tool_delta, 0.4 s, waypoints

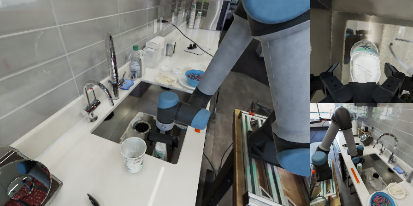R 67 609 447, 0 100 -1, -97 1 25, 85. Camera 532, 3 61 79, 100 -5 0

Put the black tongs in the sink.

R500501469500500500501
